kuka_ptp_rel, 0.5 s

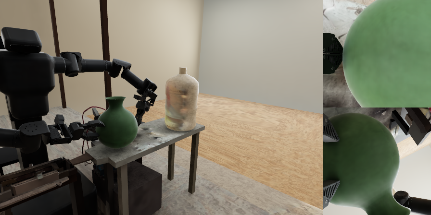R joints -47 -20 83 -80 18 -28 12, 311 248 160, -7 97 -23, 45 24 86, 70. L joints -122 91 -152 -69 30 -31 -71, 292 507 107, 1 -48 -88, -100 -5 2, 0. Camera 1243 -222 571, -67 69 -27, 72 70 2

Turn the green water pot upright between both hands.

R: PTP_REL {A1 0.20, A2 0.23, A3 0.05, A4 0.81, A5 -0.28, A6 -0.60, A7 -0.38}
R: GRIP(66.8)
L: PTP_REL {A1 -0.51, A2 0.97, A3 0.82, A4 -1.30, A5 -1.58, A6 1.70, A7 -0.06}
